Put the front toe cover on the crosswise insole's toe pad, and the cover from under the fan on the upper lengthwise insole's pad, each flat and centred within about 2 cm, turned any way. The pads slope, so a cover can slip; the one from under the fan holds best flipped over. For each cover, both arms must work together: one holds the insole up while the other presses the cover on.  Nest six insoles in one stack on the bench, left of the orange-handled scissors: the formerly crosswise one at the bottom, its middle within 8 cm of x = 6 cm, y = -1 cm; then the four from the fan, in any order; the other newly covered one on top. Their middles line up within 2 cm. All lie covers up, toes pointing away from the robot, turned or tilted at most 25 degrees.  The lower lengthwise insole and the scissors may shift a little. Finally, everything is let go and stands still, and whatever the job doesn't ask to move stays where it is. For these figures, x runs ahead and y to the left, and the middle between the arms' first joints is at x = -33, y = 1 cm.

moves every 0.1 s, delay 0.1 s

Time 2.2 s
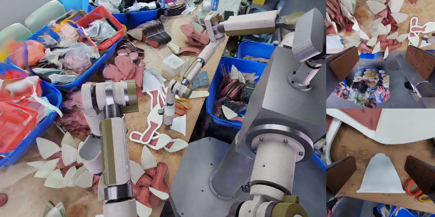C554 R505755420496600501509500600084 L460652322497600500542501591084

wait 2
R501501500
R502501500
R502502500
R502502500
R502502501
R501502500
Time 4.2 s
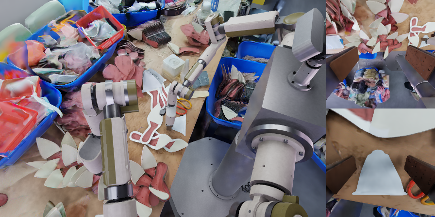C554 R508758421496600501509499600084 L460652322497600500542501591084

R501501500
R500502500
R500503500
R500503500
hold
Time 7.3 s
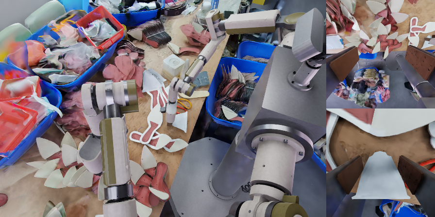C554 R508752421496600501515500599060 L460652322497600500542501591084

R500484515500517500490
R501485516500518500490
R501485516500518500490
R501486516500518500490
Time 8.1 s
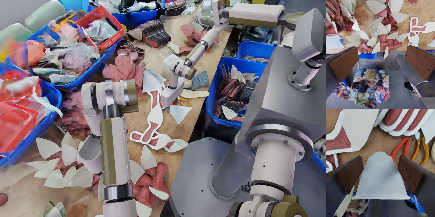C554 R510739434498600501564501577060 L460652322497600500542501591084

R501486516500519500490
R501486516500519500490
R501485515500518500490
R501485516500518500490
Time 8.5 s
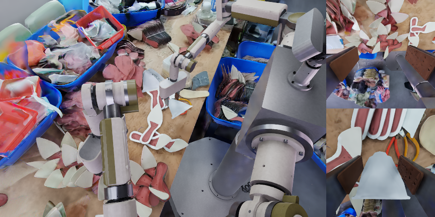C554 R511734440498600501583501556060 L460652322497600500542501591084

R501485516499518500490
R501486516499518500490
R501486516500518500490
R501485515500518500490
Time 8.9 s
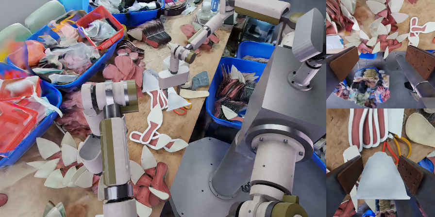C554 R512728447499600500595501530060 L460652322497600500542501591084

R501485515500518500490
R501486516500518500490
R500490512500513500490
R500493508500508500490
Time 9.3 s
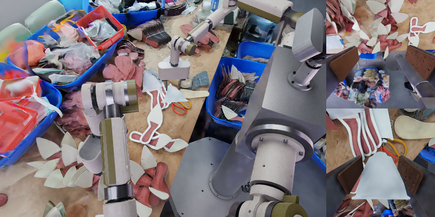C554 R512722453499600500600501505059 L460652322497600500542501591084

R500496503500504500490
hold
hold
hold
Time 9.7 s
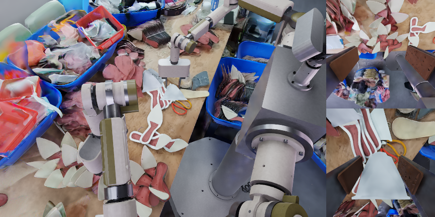C554 R512721454499600500600501499059 L460652322497600500542501591084

L499502502500501500500
L496507508500504500500
L492514517501508499500
L489522526501512499500
L487530534501515499500
L487538540501518499500
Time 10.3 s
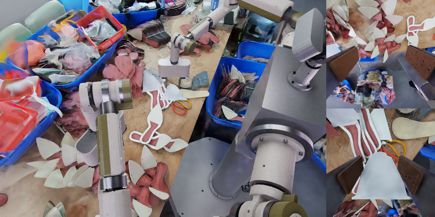C554 R512721454499600500600501499059 L456659330497600502554500584084

L488545545502521499500
L490552550502523499500
L494559553503525499500
L499565556503527499500
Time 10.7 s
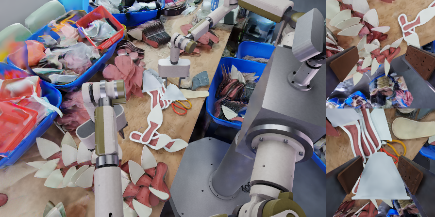C554 R512721454499600500600501499059 L451678351499600507579496562084

L505569556504528499500
L512572557505528499500
L519573556505528500500
L526571554506528500500
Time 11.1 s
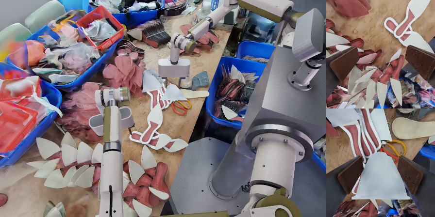C554 R512721454499600500600501499059 L454707375504599513597493523084

L531568551506527500500
L535563547507525500500
L538557542507523500500
L537550536506520501500
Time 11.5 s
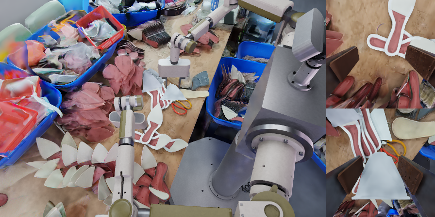C554 R512721454499600500600501499059 L466734396510597521598494483084

L535542531506517501500
L530532525505514500500
L523523517503510500500
L514513510502506500500
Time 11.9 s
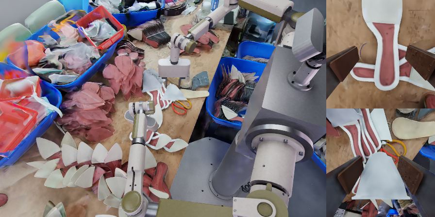C554 R512721454499600500600501499059 L479750407514595526592497460084

L506505504
hold
hold
hold
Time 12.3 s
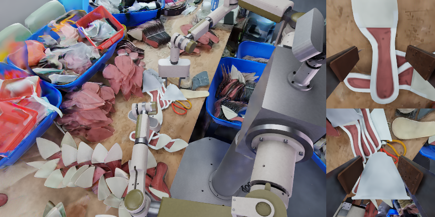C554 R512721454499600500600501499059 L482753409515595527590498457084

hold
L500500500500500501486
L501501499500500501486
L501502499500500500494
L501502499
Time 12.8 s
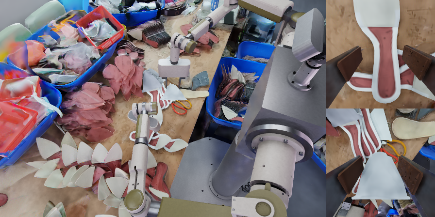C554 R512721454499600500600501499059 L481753409514595527590499457072

L501502500
L501502500
L501502499
L501502499
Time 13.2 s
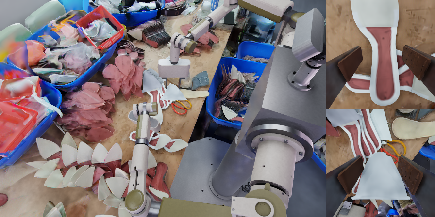C554 R512721454499600500600501499059 L482754409515595527590498457071

L501502499500501501500
L501502499
L501502500
L500502500
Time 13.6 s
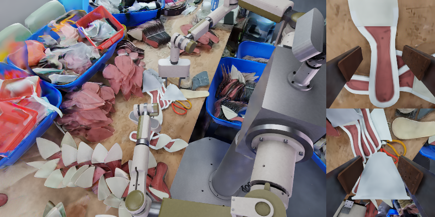C554 R512721454499600500600501499059 L482754409514595527590499456071

L500502501
L501502501
L501502500
L500502500
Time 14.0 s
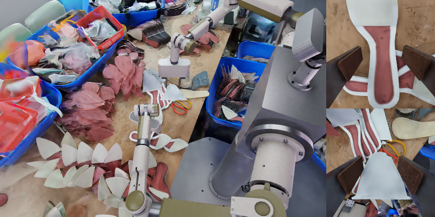C554 R512721454499600500600501499059 L483755409514595527590499456071

L500502501
L501502501
hold
hold
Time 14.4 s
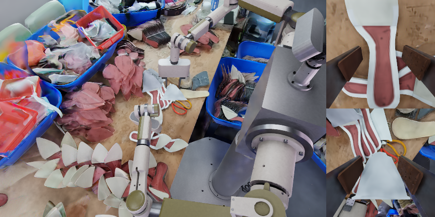C554 R512721454499600500600501499059 L483756409514595527590499456071

hold
hold
L500500500499500500460
L500500500500500500460
L500500500500500500475
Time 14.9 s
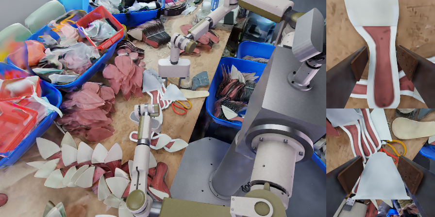C554 R512721454499600500600501499059 L483756409514595527590499456049

L499500499500500500478
L500500500500500500478
L500500500500500500478
hold
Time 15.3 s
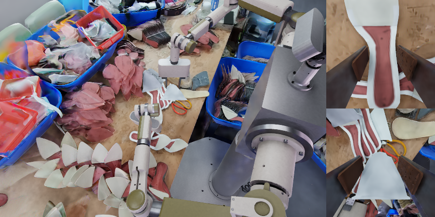C554 R512721454499600500600501499059 L483756409514595527590499456048

hold
L500496500
L500491501
L500482502498500501490
L500476502496500502490
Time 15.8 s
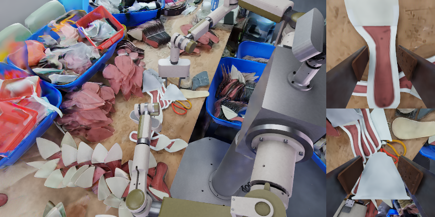C554 R512721454499600500600501499059 L483754409514596526590499456048

L502475501492500504490
L504476499488500506490
L506476499487500507490
L507477499486500507490
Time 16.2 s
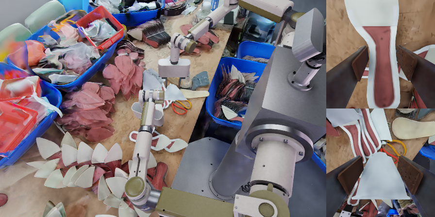C554 R512721454499600500600501499059 L484744408508599512590498456048

L506478499486500507490
L507479499487500507490
L506484500491500506490
L504489501494500504490
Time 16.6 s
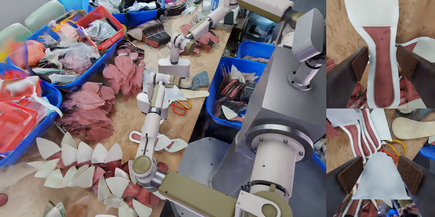C554 R512721454499600500600501499059 L486735406497600492590499457048

L502495501497500501490
L501499502
hold
hold
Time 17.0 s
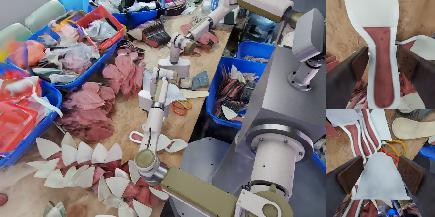C554 R512721454499600500600501499059 L487733406495599488591500458048

hold
R489509492498505501490
R465528474495517504490
R451543459493525505490
R463538463494519503490
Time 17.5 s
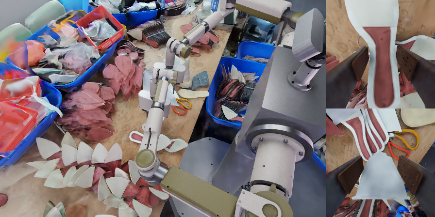C554 R502728447494600496598505482059 L487733406495599488591500458048

R485518482497507501490
R498504496
hold
hold
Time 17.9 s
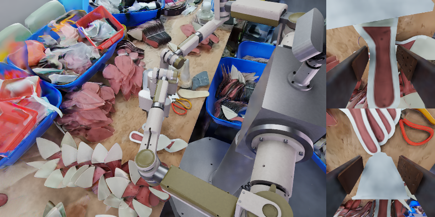C554 R496735440492599493595505470059 L487733406495599488591500458048

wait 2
R500501500
R501502501
R501502501
R501502500
R501501500
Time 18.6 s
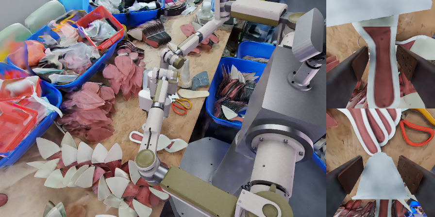C554 R496735441492599493595506470059 L487733406495599488591500458048

R502502501
R502502501
R501502500
R501502500
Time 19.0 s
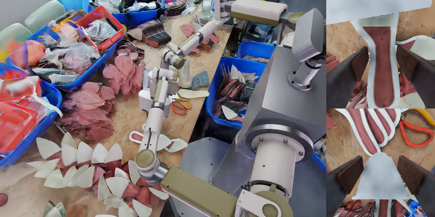C554 R496736441492599493595506470059 L487733406495599488591500458048

R501502501
R501502500
R501502500
R500503500
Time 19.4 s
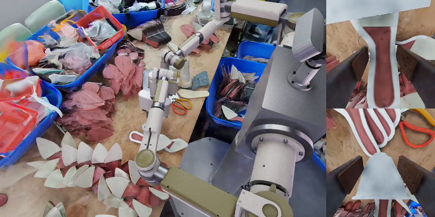C554 R496736442492599493595506470059 L487733406495599488591500458048

hold
R500502499
R500502499
R500502500
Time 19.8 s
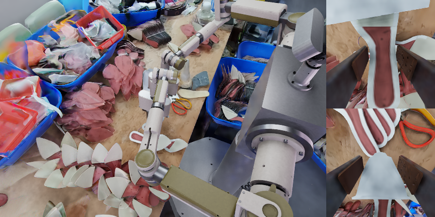C554 R497737441492599493595506470059 L487733406495599488591500458048

hold
hold
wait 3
R500500499501500500514
R500501499501500500513
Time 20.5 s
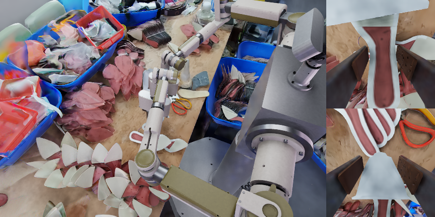C554 R496737441492599493595506470062 L487733406495599488591500458048

R500500499500500500506
hold
hold
hold
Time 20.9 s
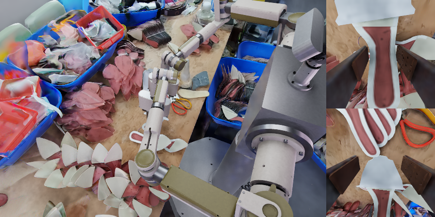C554 R496738441492599493595506470072 L487733406495599488591500458048

R500495500
R500489499
R500487499
R500487499
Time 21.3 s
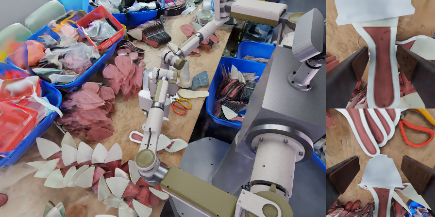C554 R496735441492599493595506470072 L487733406495599488591500458048

R499492500
R499497500
hold
hold
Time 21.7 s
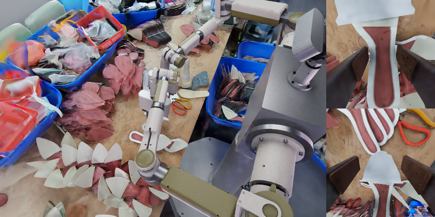C554 R496733441492599493595506470072 L487733406495599488591500458048

R496504484494500501500
R488510453482500503500
R487510449480500503500
R495506476491500501500
R499502495
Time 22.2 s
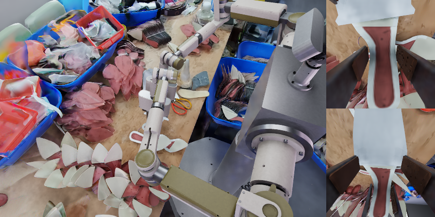C554 R492735425488596473595503469072 L487733406495599488591500458048

R500500499
hold
hold
R500501501500500500460
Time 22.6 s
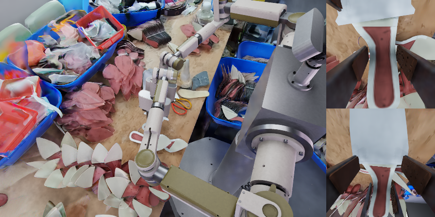C554 R492735425488595473595503469072 L487733406495599488591500458048

R500502501500500500460
R501502500500500500477
R501502501500500500492
R500502501
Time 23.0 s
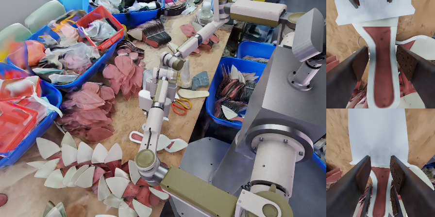C554 R492736425488596473595503469031 L487733406495599488591500458048

R500502501
R500502501
R500502501
R500503501
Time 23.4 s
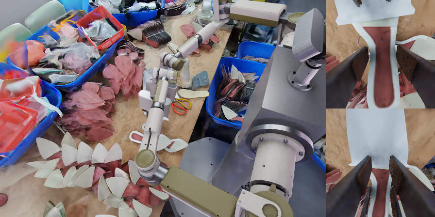C554 R492737425488596473595503469029 L487733406495599488591500458048

R500503501
R500502502
R501502501
R500502500
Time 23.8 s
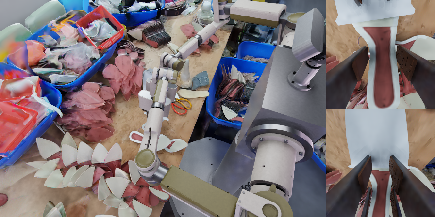C554 R492738425488596473595503469029 L487733406495599488591500458048

R500502500
R500502500
R500503500
R500502499
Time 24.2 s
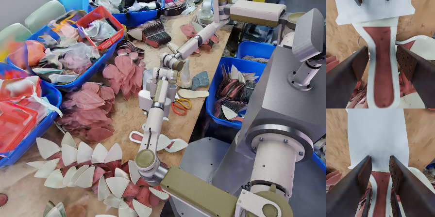C554 R492739426488596473595503469029 L487733406495599488591500458048

R500502499
R500502499
R500502500
R500500500
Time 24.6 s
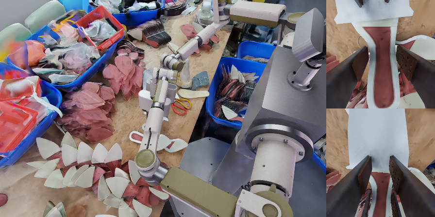C554 R492739425488596473595503469029 L487733406495599488591500458048

R500500500
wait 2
R500494500
R500487500
R500478511503498500506
R500471522505496499506
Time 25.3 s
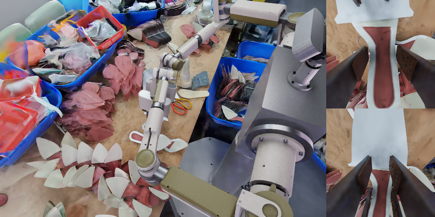C554 R492736426489596474595503470031 L487733406495599488591500458048

R500468534507494498513
R500469543509493498512
R500469546510493498515
R500470546510493498512
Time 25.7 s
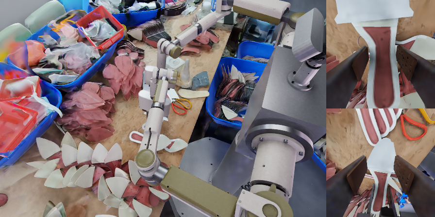C554 R494724441494599484598502480050 L487733406495599488591500458048

R500470545509493498514
R501471544509493498511
R500478533507495499508
R499485522504497499505
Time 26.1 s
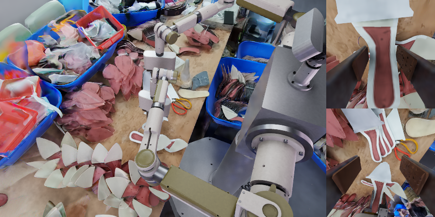C554 R495712459499600497600501491069 L487733406495599488591500458048

R500493510
R499498502
hold
hold
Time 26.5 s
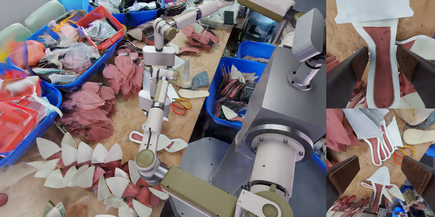C554 R495710463500600500600500493072 L487733406495599488591500458048

L502499501501496501490
L505497503503493501490
L507494505505488502490
L508493506505483502490
L509493506506483502490
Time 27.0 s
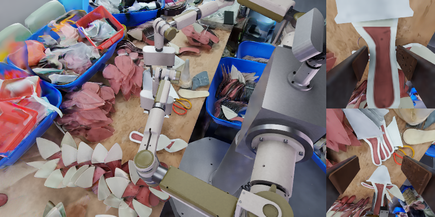C554 R495710463500600500600500493072 L489732408494600492596503472048

L509492506506483503490
L509492506506483503490
L509493507507483502490
L508493507506483502490
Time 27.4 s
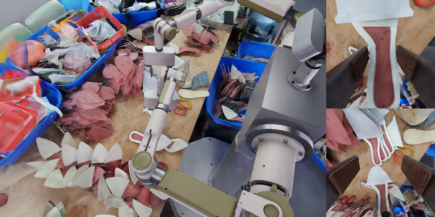C554 R495710463500600500600500493072 L494728411492600499600508499048

L508493507506483502490
L510492507506483502490
L510492506506483503490
L509493507507483503490
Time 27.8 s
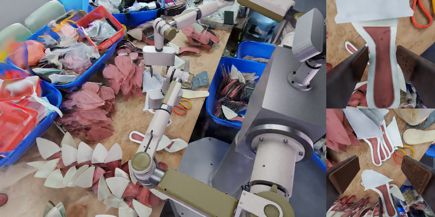C554 R495710463500600500600500493072 L497725414488599506596510527048

L509493507507483502490
L509492507506483502490
L510492507506483502490
L510493507506483503490
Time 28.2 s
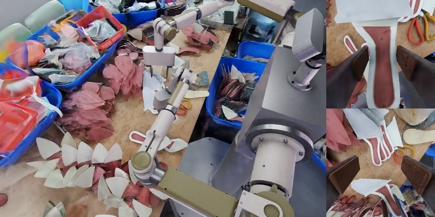C554 R495710463500600500600500493072 L500722417482598512584509553048

L510493507506483503490
L509494506505488502490
L506496504504491501490
L503498502502495500490
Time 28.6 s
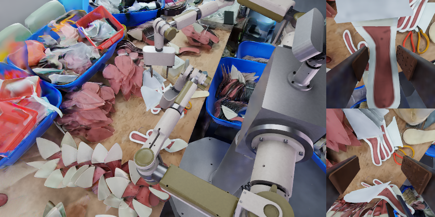C554 R495710463500600500600500493072 L504719419476596515570507571048

hold
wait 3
L500502501
L499509503501499501490
L499517505502497502490
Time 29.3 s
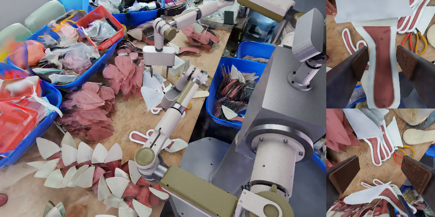C554 R495710463500600500600500493072 L504720420475596516568506573048

L499525506503496502490
L500531506504496503490
L502535505505495503490
L506538504505494503490
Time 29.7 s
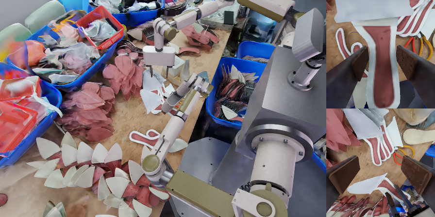C554 R495710463500600500600500493072 L503730423469593519564505577048

L508538502505494503490
L511537500504494504490
L513535497504494504490
L516531496504495503490
